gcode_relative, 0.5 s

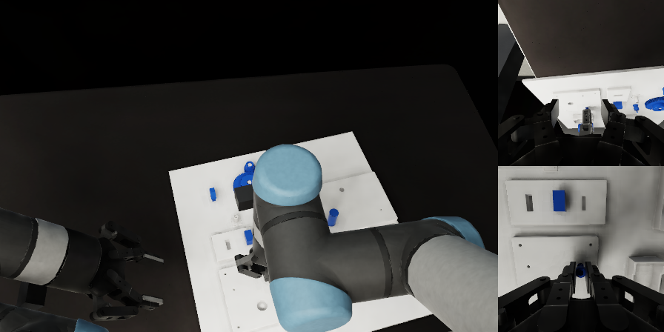R 433 -57 43, 0 0 -100, 24 -97 0, 12. L 402 130 98, 5 -67 -74, 100 7 0, 51. Camera 153 -10 755, 57 -1 -82, -2 -100 0

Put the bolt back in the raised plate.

T1 G91 G1 X-0.6 Y0.0 Z28.3 A0.0 B0.0 C0.0 S0.3
T2 G91 G1 X0.0 Y0.0 Z0.0 A0.0 B0.0 C0.0 S51.6
